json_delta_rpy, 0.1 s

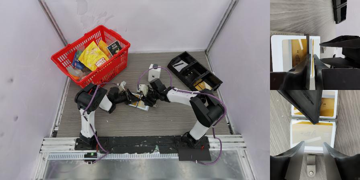R 271 -41 34, 20 63 -75, 96 -29 2, 40. L 293 17 25, 41 -85 -31, -11 -39 91, 5. Camera -171 10 952, 50 2 -86, -1 -100 -3

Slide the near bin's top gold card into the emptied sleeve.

{"right": {"position": {"x": -0.4, "y": 0.4, "z": -0.1}}, "left": {"position": {"x": 0.8, "y": 4.3, "z": 2.9}, "grip": 0.07}}
